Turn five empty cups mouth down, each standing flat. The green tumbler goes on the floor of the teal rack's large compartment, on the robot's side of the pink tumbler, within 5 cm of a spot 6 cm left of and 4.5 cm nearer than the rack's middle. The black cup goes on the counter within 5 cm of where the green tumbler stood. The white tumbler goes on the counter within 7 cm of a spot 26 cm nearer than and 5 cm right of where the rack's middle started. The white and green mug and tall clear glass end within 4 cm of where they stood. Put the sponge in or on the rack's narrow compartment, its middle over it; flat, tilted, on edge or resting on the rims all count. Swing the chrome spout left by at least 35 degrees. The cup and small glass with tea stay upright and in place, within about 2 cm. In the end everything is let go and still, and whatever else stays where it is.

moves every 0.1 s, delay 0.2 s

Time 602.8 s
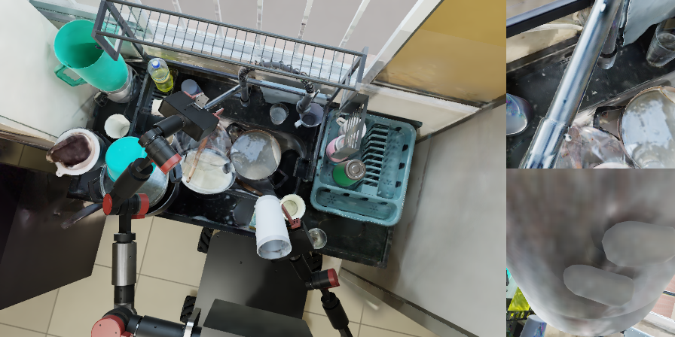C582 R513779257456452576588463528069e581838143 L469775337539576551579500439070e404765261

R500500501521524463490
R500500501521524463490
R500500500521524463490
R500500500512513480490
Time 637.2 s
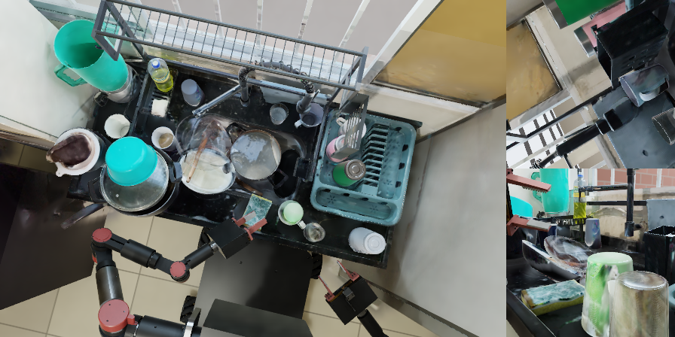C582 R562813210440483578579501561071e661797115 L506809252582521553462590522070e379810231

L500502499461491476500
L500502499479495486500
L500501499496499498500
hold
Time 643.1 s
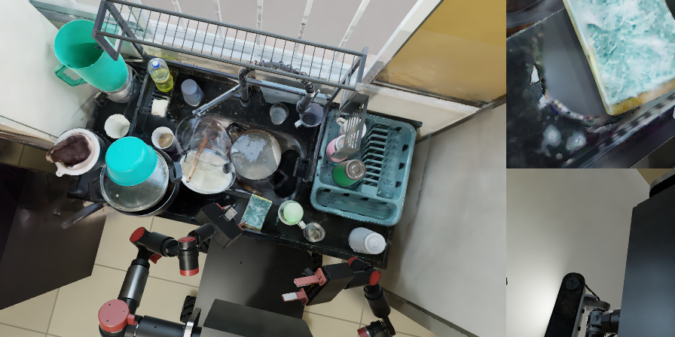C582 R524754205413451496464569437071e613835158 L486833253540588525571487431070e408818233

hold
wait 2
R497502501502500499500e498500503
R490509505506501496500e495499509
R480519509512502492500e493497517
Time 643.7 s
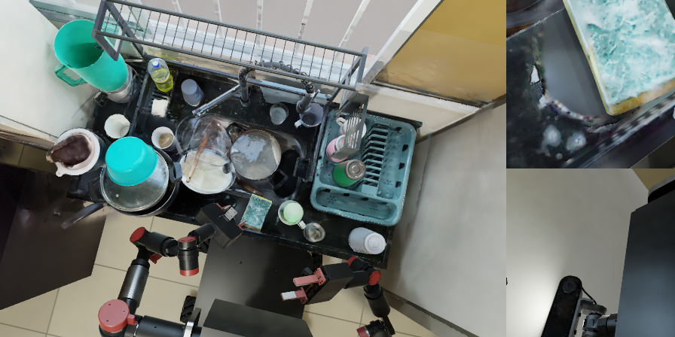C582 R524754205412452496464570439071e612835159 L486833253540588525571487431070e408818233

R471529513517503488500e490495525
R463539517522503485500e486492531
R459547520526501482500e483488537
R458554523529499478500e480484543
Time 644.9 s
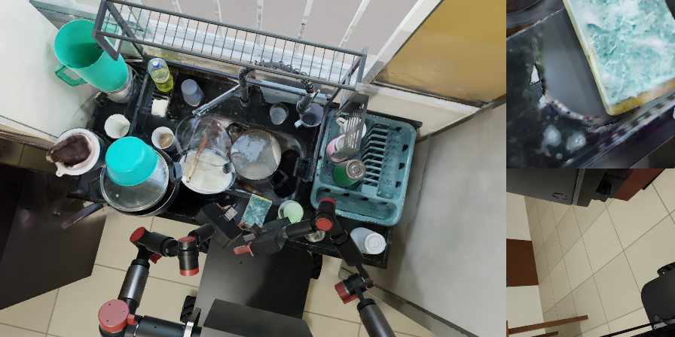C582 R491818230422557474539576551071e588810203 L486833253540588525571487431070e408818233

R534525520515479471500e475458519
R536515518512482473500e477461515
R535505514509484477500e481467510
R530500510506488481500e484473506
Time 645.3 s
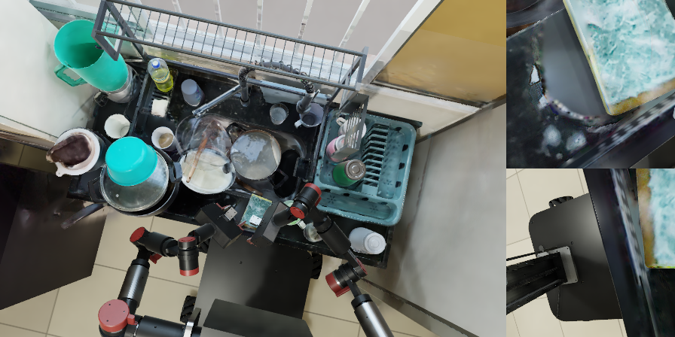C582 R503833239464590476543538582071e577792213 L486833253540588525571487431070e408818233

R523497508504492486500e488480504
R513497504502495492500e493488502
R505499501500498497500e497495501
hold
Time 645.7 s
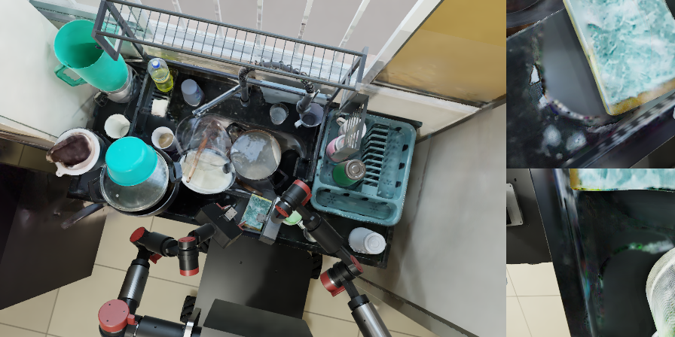C582 R515833243492598481536521591071e571782215 L486833253540588525571487431070e408818233

hold
hold
hold
R499506501500500500460 L500506500500500500460
R499512501500500500460 L501512500500500500460
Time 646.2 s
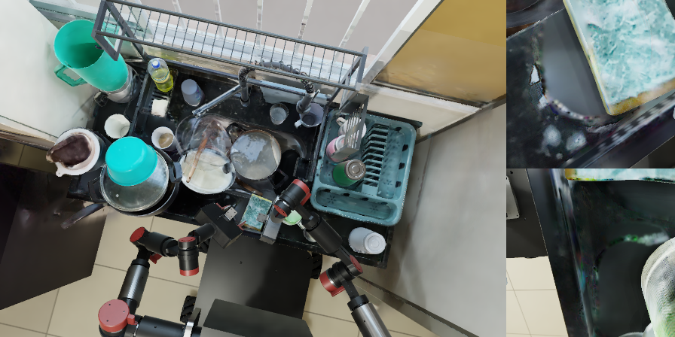C582 R516833244494598481535520591071e571781215 L486833253540588525571487431070e408818233

R499513501500499500462 L501513500500499500460
R499514501500499500474 L501514500500499500460
R499514501500500500486e504500501 L500514500500500500464
R500514501500500500495e505499502 L500514500500500500476
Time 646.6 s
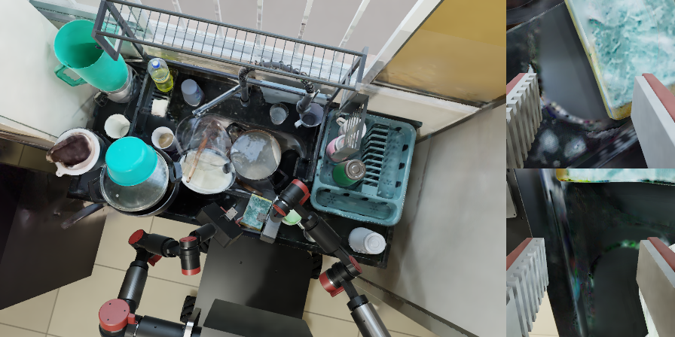C582 R516837244494598481535520592032e571782215 L486837254540588525571487431030e406820231

R500512501 L501512500500499500488
R499511501 L501512499
R499513501 L501513500
R499514501 L500514500
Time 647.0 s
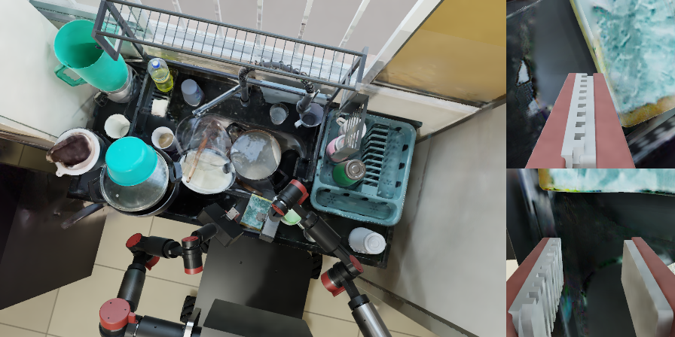C582 R515843244494598481534520592024e571782215 L486842254540588525572487432000e403822227

R499513501500499500500 L500514500
R499514501 L501514500
R499514501 L501514500
R499511501 L500511499500499500500
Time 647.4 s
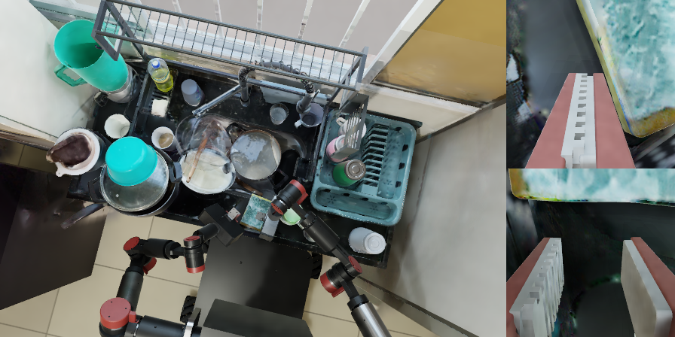C582 R515849245494598481534520592024e571784215 L487848254540588525572487432000e401824224

R494505503 L505505497
R489501504 L511502496
R488500504 L512500496
R493499503e493487502 L507500498
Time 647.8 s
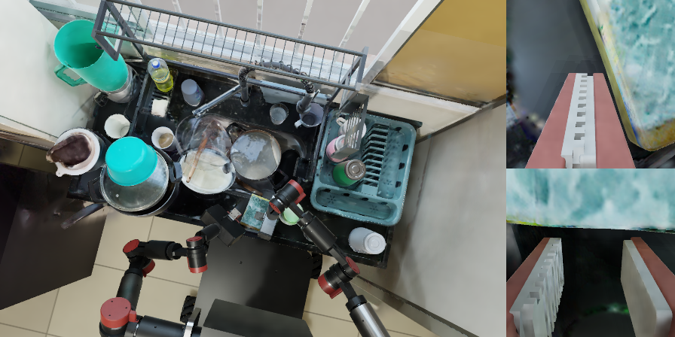C582 R513853245495598480534521592024e569784214 L488852253540588526573487433000e401825222

R497499501e499493502 L502499499
R499485500 L501484499
R499470500 L501470500
R506457506500501500500 L509457507500502500500
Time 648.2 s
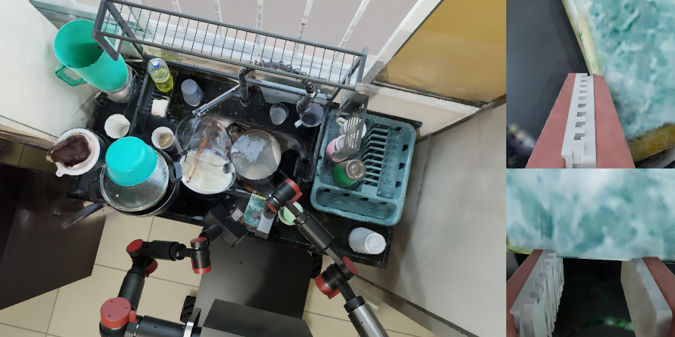C582 R512852246496598480534520592024e567779215 L490852252538589526573488433000e404824224

R513451510500503500500 L517450513500504500500
R515448512501505501500 L519447514501506499500
R515448512501505501500 L519447513501506499500
R508472507 L511470508
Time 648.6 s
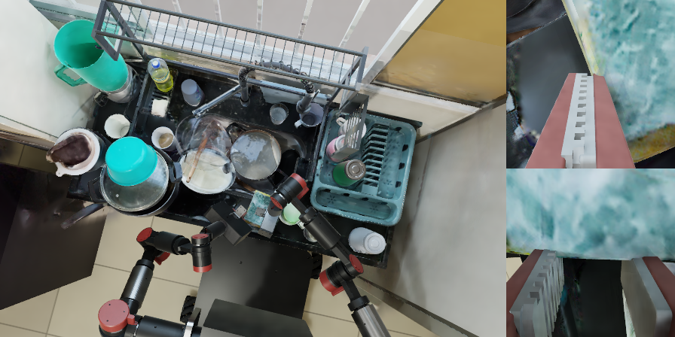C582 R516834249495598480538520590024e569772217 L494834256539589524571488431000e415817234

R501494502 L504491503
hold
hold
hold
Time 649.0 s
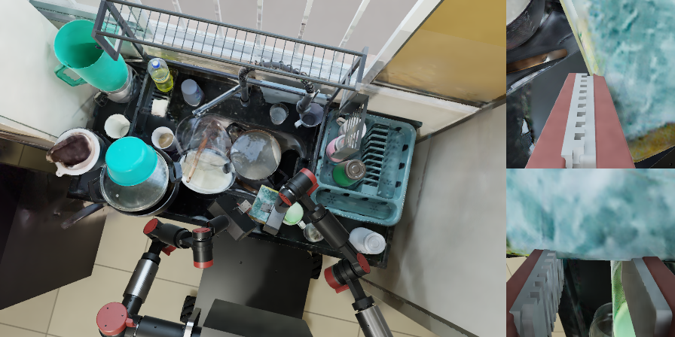C582 R519823252494598481541519589024e572766219 L497823259541588523568488428000e422809241

hold
R517488501500501500500 L520487502500502500500
R535476503500503500500 L539475504500504500500
R542473505500504501500 L546471505500505499500
R543472504500505501500 L546470504500505499500
R542473504500505500500 L545471505500504500500
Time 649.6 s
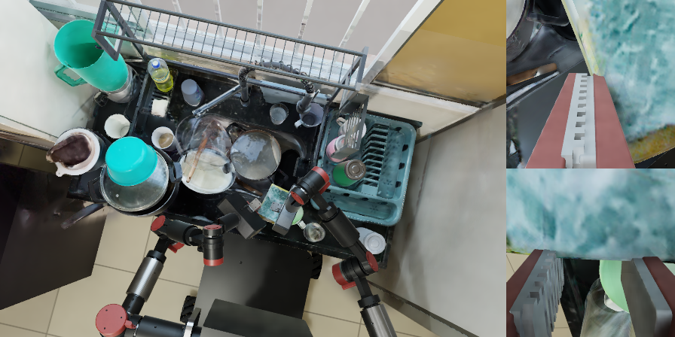C582 R528817252494598481543520588024e579766220 L507817261541589522566488426000e430803244

R543472504500504500500 L546471505500505500500
R543472504500504501500 L546470504501505499500
R541473504500504501500 L545470505501504499500
R527489503 L530487501500503499500
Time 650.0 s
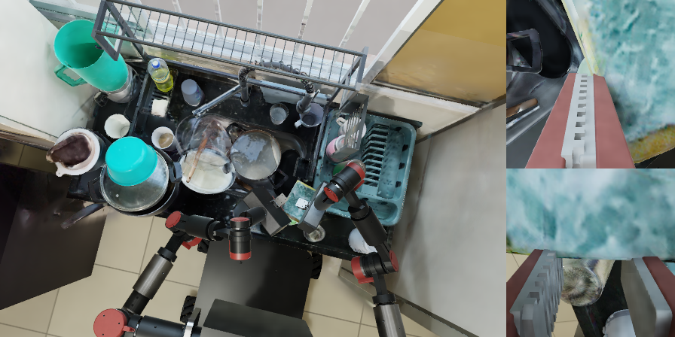C582 R547805253492598481549521584024e593764222 L526805264542589519561488422000e445789247

R511507501 L513505500
R506512500 L508512499
R506512501 L508511499
R506512501 L508512500
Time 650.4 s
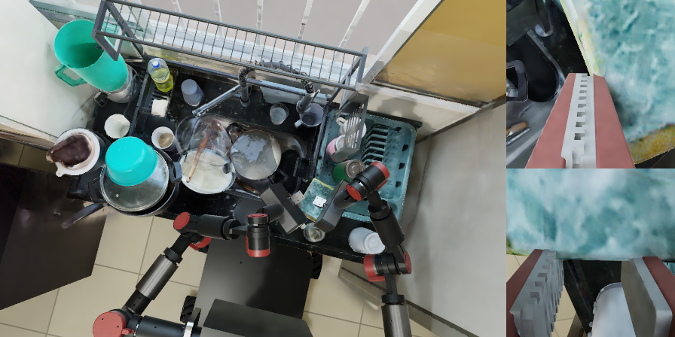C582 R557802254492598481552520583024e600763222 L537802265543588518559487420000e452782246

R506513501 L508512500
R505512501 L508511499
R505511501 L507511499
R506512501 L507512499
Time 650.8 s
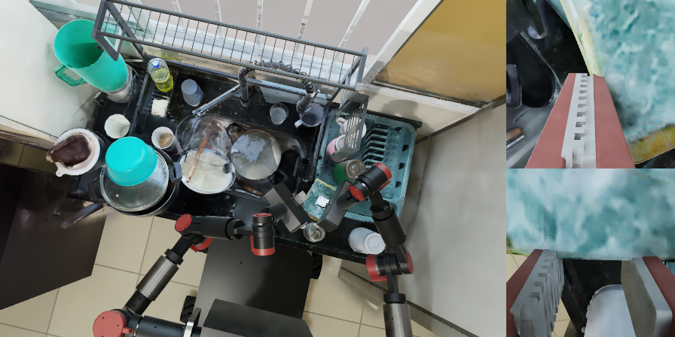C582 R560807254492598481552520583024e603767221 L539807265543589518559487420000e452784244

R506512500 L508512499
R506512501 L508512499
R506513501 L508512500
R506512501 L508512500
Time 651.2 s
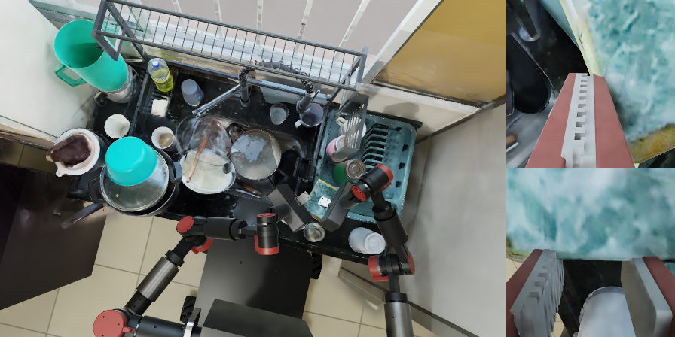C582 R563813255492598481552521583024e606771220 L542812265543588518559487420000e453786243

R505511501 L507510499
R505511500 L508510499
R506512501 L508512499
R506513501 L508512499
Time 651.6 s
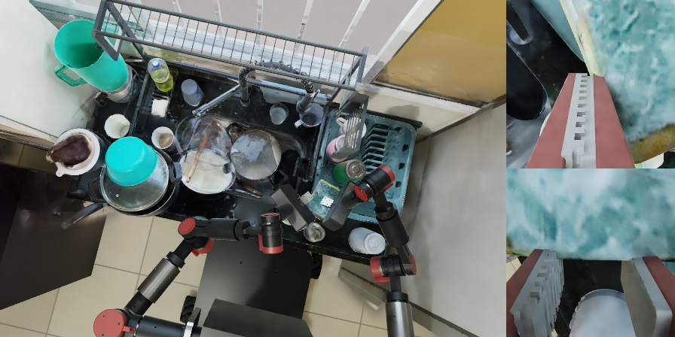C582 R565818255492598481552521583024e608775219 L545817265543589518559487420000e454788241

R505512501 L508512500
R506512501 L508512500
R506512501 L508511499
R505511500 L507510499
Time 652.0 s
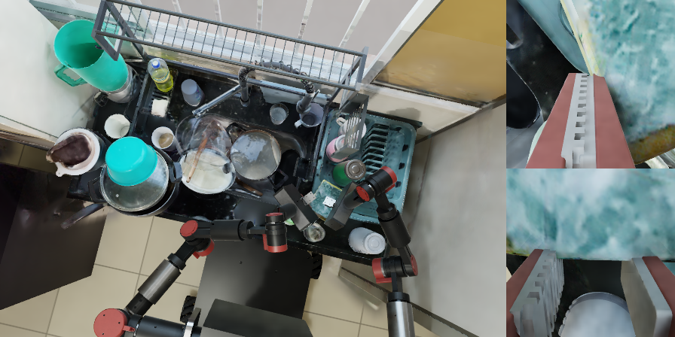C582 R568823255492598481552521583024e611778218 L548823266543589518559487420000e455789240

R505511500 L507511499
R506512501 L508512499
R506513501 L508512499
R506512501 L508512499
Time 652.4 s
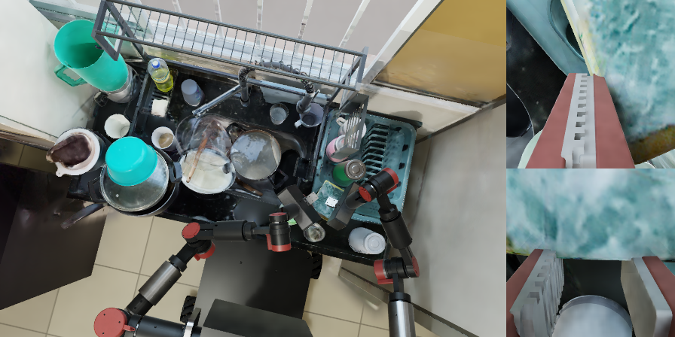C582 R571828255492598481552521583024e613781216 L551828266543589518559487420000e456791238

R506512501 L508511499
R506512501 L508511499e502498500
R506511501 L507511499e501498500
R502512500 L504511500
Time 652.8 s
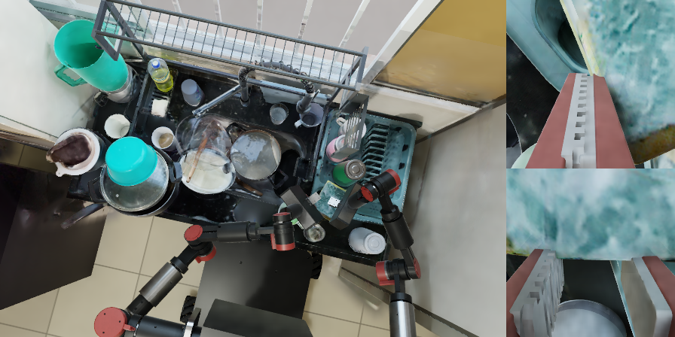C582 R574833255492598481552521583024e615784215 L554833266543589518559487420000e458792236

R499514500 L502513500
R499508501 L501508499
L501502499
hold
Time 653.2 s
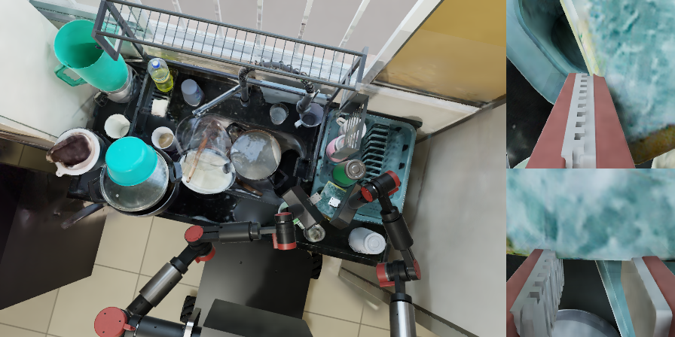C582 R575838255492598481552521583024e616786213 L555838266543589518559487420000e457793236

R504500498 L496499502
R509500494 L491499505
R510500494 L491500507
R508480496 L492480505
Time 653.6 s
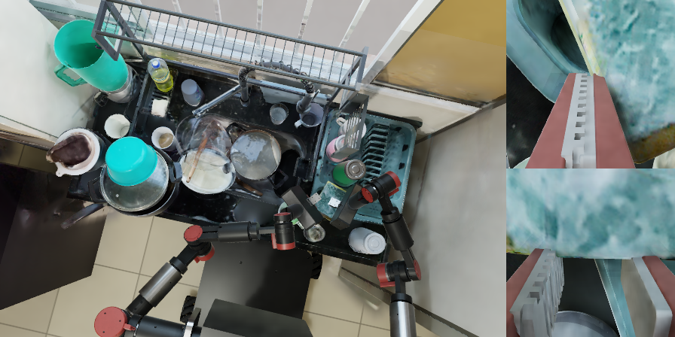C582 R576838255491598482551520584024e617787213 L554838266544588518558487420000e457793236

R507460496 L493460504
R510459494501500500540 L490459507500500500540
R513464492501500500540 L487464509500500500540
R515465492500500500537 L486465510500500500540
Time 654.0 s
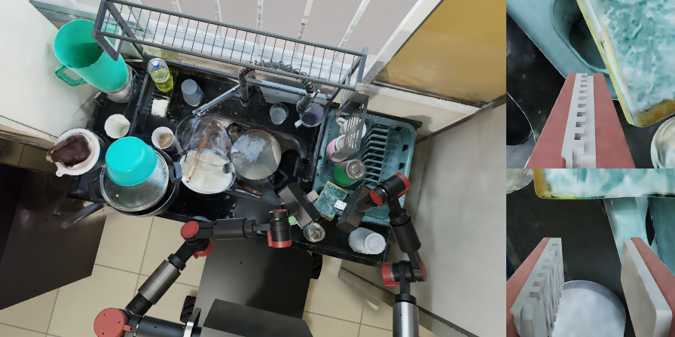C582 R579828252490598482551520584028e620784213 L551828268544588517558487419004e455789240

R514465492500500500524 L486464510501500500540
R508480496500500500512 L493480506501500500537
R502495499 L498495502500500500525
L500500500500500500513
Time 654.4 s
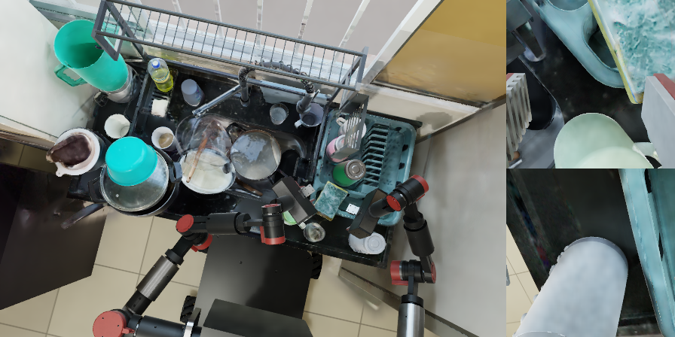C582 R585814249490598482551520584069e624777213 L546813271544588518558487419051e453783244

hold
hold
hold
hold
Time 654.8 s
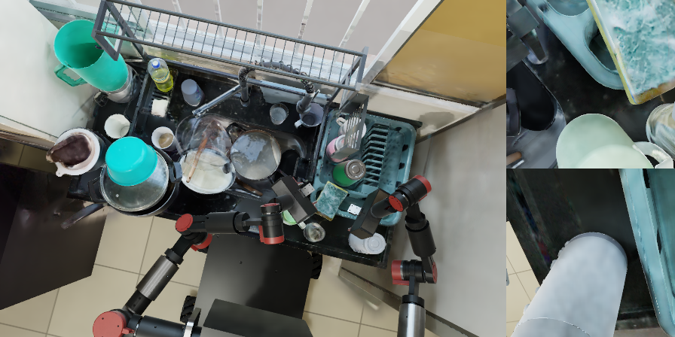C582 R585813249491598482551520584069e624777214 L545812272544588517558487419069e453782245

hold
hold
hold
hold
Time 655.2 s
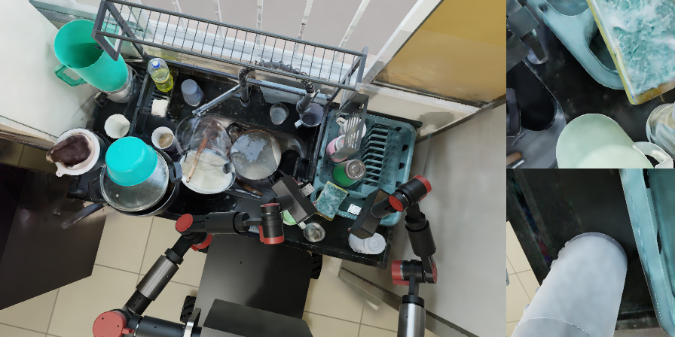C582 R585813249491598482551520584069e624777214 L545812272544588517558487419069e453782245

hold
hold
hold
hold
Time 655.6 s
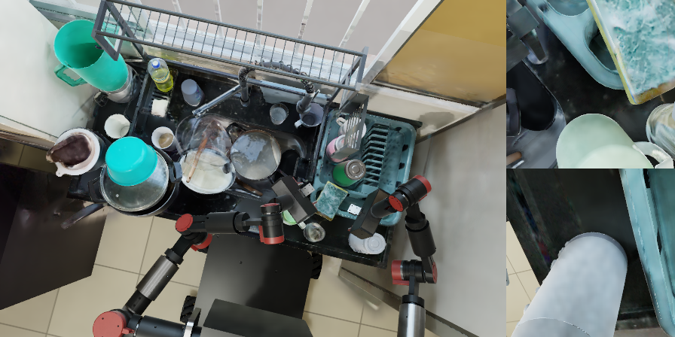C582 R585813249491598482551520584069e624777214 L545812272544588518558487419069e453782245

hold
